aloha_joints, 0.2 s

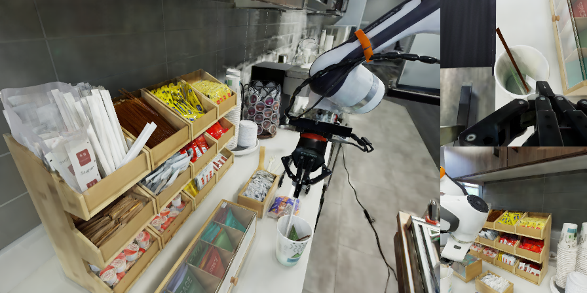R joints -12 -7 5 -147 49 124 48, 418 84 175, -1 64 -77, 100 1 0, 2. Camera 362 608 571, 42 -77 -48, -87 -49 3
[-0.210, -0.121, 0.093, -2.564, 0.854, 2.157, 0.833, 0.02]

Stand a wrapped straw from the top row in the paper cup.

[-0.209, -0.121, 0.093, -2.564, 0.855, 2.157, 0.833, 0.23]
